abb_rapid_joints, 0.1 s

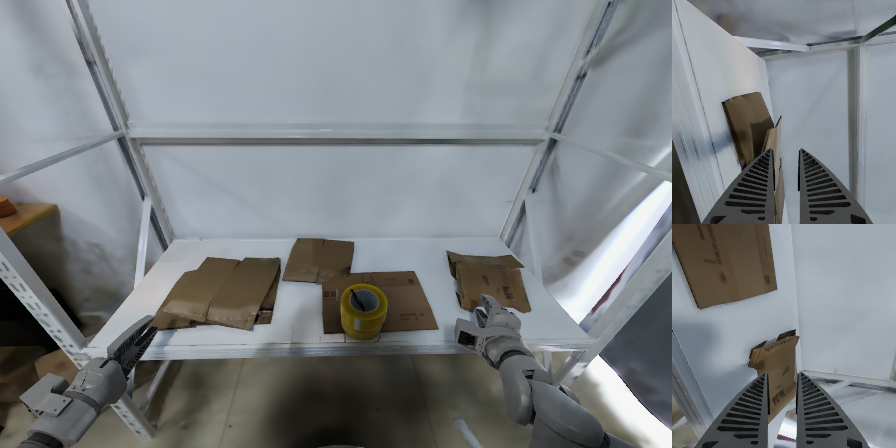R joints -64 -59 -32 -127 -29 -62 -7, 542 -380 98, 89 -27 -36, 35 -10 93, 37. L joints 87 31 -23 -86 -112 25 -29, 466 469 105, 99 -12 -8, 6 -12 99, 32. Base. Camera 42 25 673, 84 -1 -54, -1 -100 1
T_ROB_R: MoveAbsJ [-64.2,-58.8,-31.8,-126.5,-28.6,-62.1,-6.8], vmax, fine, tool0;
T_ROB_R: g_MoveTo 37.1;
T_ROB_L: MoveAbsJ [87.5,30.8,-22.9,-86.1,-111.8,24.7,-28.8], vmax, fine, tool0;
T_ROB_L: g_MoveTo 32.3;
Set_base [0.0,0.0,0.0];

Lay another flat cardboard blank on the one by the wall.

T_ROB_R: g_MoveTo 37.8;
T_ROB_L: MoveAbsJ [85.1,31.0,-21.3,-83.4,-110.8,24.6,-29.7], vmax, fine, tool0;
T_ROB_L: g_MoveTo 33.7;
Set_base [-0.1,0.0,0.0];
